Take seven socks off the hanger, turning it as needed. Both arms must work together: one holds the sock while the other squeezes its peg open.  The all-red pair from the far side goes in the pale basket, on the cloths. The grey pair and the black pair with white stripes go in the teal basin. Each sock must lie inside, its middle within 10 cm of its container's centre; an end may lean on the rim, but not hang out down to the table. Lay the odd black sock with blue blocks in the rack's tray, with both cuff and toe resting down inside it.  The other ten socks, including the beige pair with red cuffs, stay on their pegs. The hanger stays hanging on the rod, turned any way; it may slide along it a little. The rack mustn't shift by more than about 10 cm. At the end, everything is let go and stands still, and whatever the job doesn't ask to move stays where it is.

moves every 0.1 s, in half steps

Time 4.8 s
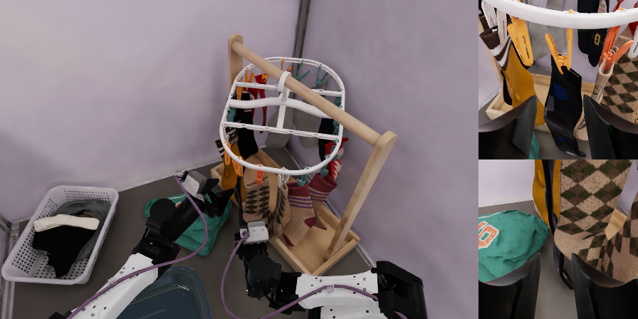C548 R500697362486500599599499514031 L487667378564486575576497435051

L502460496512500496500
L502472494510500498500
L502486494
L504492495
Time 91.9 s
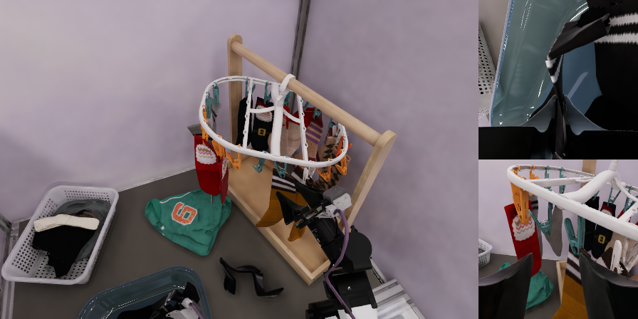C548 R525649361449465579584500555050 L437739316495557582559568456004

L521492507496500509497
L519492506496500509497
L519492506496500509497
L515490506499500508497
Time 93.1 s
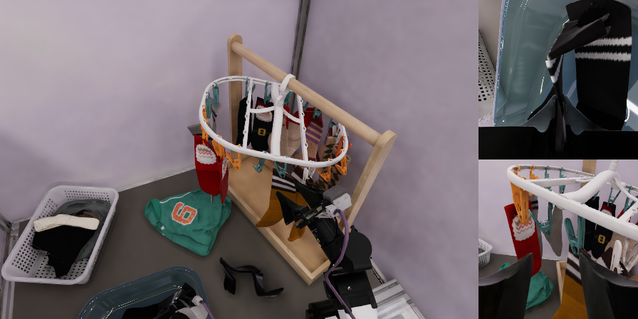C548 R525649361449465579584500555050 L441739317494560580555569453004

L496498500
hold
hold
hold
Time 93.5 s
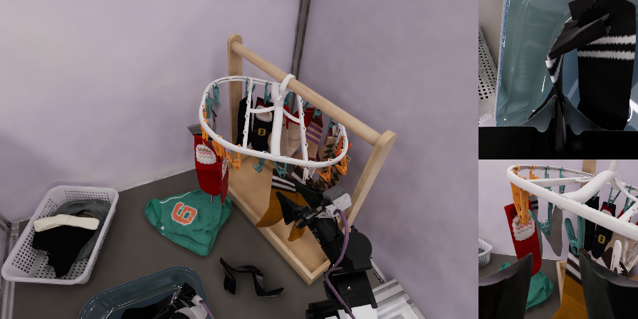C548 R525649361449465579584500555050 L440739317492560580555570453004

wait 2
L500500500500500500521
L500500500500500500521
L500500500500500500519
hold
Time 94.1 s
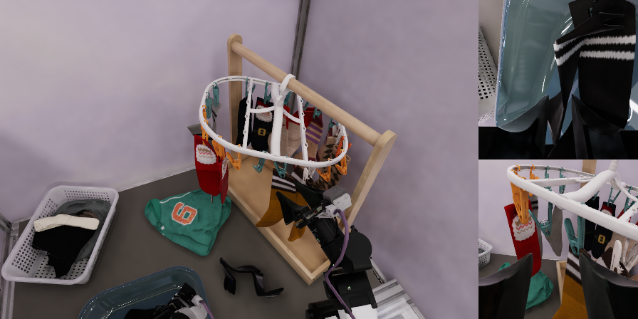C548 R525649361449465579584500555050 L440739317492560580555569453024

hold
hold
hold
L501480481
L504458460
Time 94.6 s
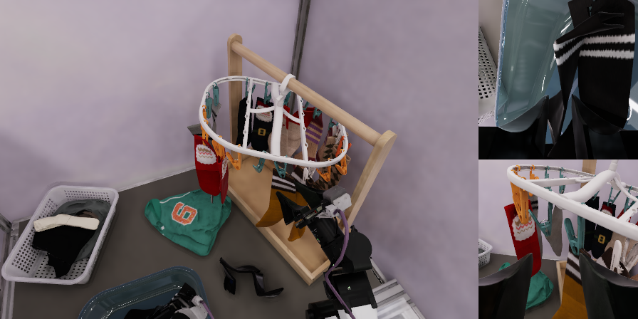C548 R525649361449465579584500555050 L441738316492560580554570453024

L505428448500504494500
L501406446502504486500
L490398461501508477500
L485400470497514471500
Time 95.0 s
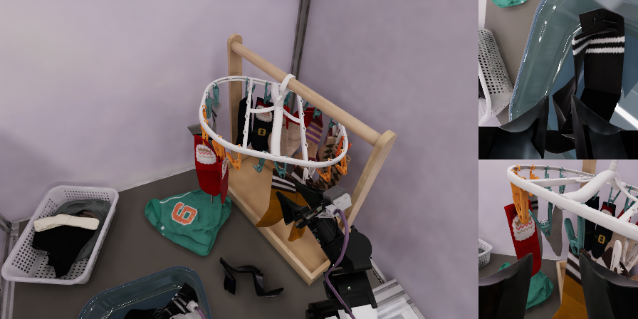C548 R525649361449465579584500555050 L443721311502556583560565454024

L487412484494522467500
L493420495493528465500
L499436517494532463500
L510446532495538461500
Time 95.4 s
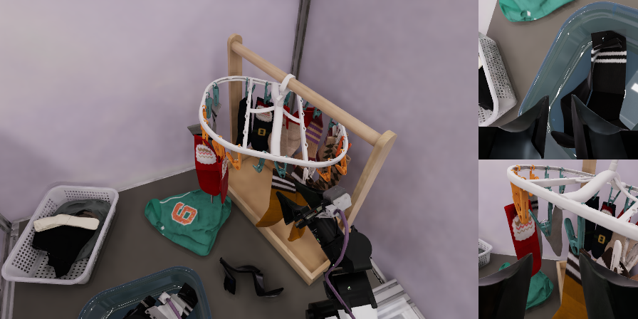C548 R525649361449465579584500555050 L439707312517553583571552453024

L518456551497544460500
L529454564501548455500
L542460550507544464500
L546450556512546462500
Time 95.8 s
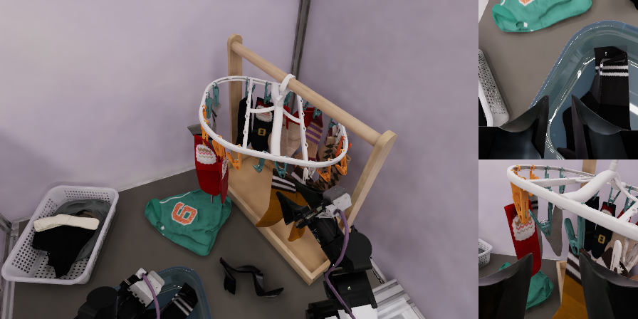C548 R525649361449465579584500555050 L436704321532552579575537445024

L546440561516548457500
L536440554517538464500
L528434562519536460500
L535430560521542459500
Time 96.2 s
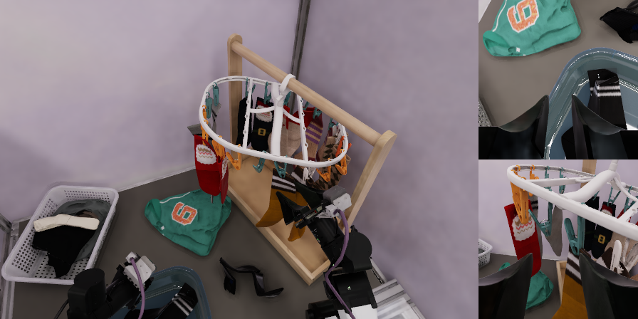C548 R525649361449465579584500555050 L437700330549544575574525437024

L530436552519536465500
L520434560519534460500
L524430558519536456500
L524434547518532462500
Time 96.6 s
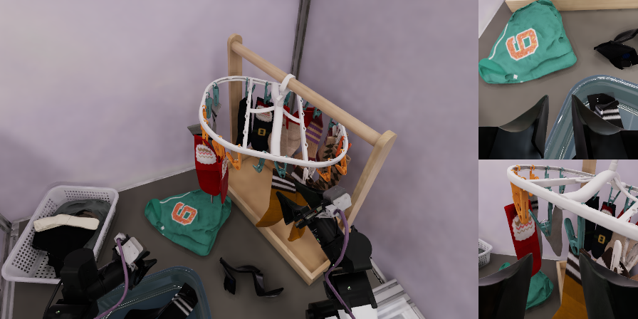C548 R525649361449465579584500555050 L438695340562532571571514431024

L514432554519532460500
L517428553520534458500
L515432541518530466500
L509434547517530464500
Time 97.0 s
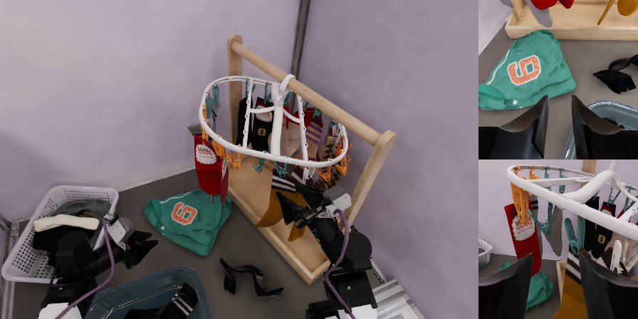C548 R525649361449465579584500555050 L438690350572518567567504426024

L510430548517532459500
L510436539518528468500
L513440542517528466500
L525436539515530463500
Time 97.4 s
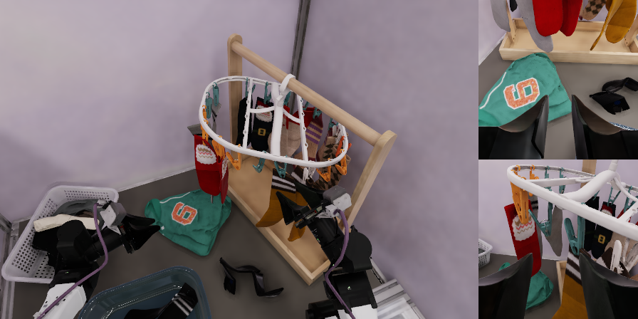C548 R525649361449465579584500555050 L439685360579503561561494421024

L545428547520532458506
L556438543517532459506
L560448523515528465505
L565448505516526472507
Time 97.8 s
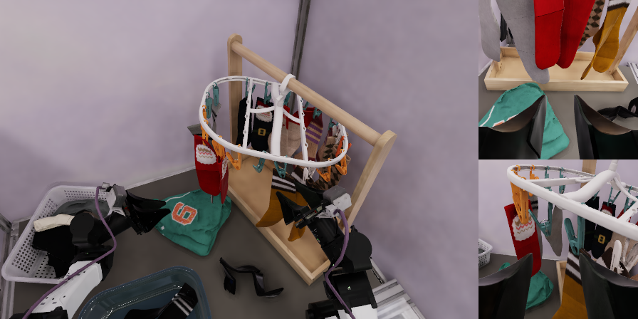C548 R525649361449465579584500555050 L446681370584485552550485415031

L555450497517520479507
L546458500515514485505
L536472502512510488500
L526482505507506488500
